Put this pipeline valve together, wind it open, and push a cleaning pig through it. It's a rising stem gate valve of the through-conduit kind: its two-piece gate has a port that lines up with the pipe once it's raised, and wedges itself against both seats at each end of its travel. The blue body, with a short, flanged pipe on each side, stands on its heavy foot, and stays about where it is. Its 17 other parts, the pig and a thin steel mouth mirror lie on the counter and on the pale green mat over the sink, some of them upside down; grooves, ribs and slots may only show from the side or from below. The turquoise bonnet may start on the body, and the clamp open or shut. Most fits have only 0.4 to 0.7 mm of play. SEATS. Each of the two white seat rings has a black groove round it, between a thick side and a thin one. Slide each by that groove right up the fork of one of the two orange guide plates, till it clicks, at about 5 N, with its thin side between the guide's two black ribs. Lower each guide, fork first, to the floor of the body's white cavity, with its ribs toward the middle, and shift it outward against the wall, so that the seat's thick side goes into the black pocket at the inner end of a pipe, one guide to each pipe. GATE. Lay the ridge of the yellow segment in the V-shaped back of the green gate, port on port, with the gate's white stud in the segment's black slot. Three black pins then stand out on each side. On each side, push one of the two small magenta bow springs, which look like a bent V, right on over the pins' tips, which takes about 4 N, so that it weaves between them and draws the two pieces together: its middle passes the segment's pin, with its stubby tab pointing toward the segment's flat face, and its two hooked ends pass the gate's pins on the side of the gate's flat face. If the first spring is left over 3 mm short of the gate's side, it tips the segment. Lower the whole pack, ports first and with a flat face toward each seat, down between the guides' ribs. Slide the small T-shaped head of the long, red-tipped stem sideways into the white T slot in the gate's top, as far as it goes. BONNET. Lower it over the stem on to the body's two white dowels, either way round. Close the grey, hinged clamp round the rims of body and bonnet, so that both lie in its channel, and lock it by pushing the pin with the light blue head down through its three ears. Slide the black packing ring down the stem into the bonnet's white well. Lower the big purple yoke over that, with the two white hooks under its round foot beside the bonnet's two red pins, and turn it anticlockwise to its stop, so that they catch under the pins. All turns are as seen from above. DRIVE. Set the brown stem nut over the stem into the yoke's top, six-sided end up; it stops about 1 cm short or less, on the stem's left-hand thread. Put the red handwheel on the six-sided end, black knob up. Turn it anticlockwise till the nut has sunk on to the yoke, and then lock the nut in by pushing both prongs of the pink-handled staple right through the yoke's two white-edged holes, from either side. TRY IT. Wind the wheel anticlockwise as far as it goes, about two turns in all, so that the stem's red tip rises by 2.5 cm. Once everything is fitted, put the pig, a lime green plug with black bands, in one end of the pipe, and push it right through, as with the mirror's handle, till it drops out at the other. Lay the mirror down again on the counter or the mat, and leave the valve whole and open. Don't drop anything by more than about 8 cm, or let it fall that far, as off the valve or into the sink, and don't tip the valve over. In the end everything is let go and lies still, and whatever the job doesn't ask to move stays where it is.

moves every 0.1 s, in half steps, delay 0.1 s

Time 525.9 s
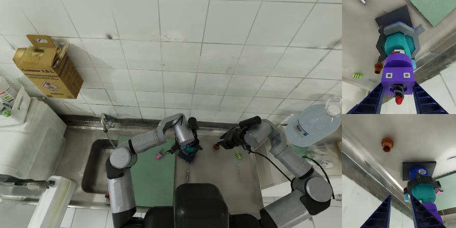C561 R562744342471594519445500416033e623684273 L525743344520597517437500577046e450683303

L500502500500480500490
L502502499501480502490
L502502499501482502490
L500502500501482502490
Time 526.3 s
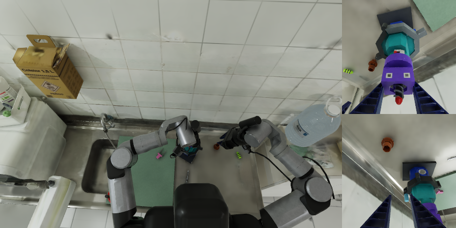C561 R562744342471594519445500416033e623684273 L525743344517597520426500567046e451681303

L500502500500480500490
L500502500500480500490
L500502500501482502490
L500502500501482502490
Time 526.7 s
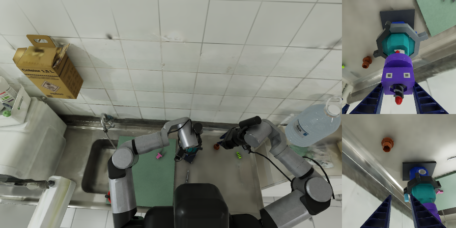C561 R562744342471594519445500416033e623684273 L525743344514597522416500555046e452681303

L500502500501490502490e506508503
Le502510503
hold
hold
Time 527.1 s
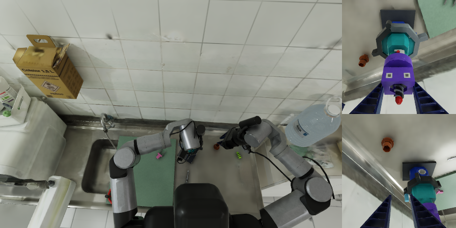C561 R562744342471594519445500416033e623684273 L525743344513596523414499551046e454681303

hold
L499502498500498500514
L499502498500498500512
L499502498500500500510
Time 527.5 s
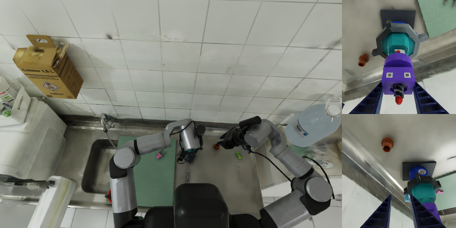C561 R562744342471594519445500416033e623684273 L525744344512597523414499550056e453681303

hold
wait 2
R503512501497504499507
R506524503496510498507
R508530502495512496500
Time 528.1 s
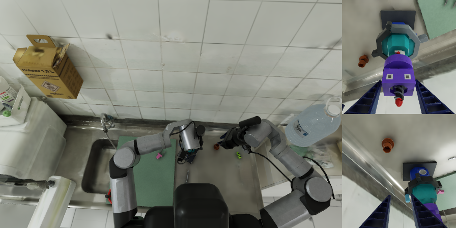C561 R563746343472594519442500418039e623684273 L525744344512597523414499551057e453681303

R506532499495512496500
R505532501495512496500
R503520498496506498500
R504518500499506498500
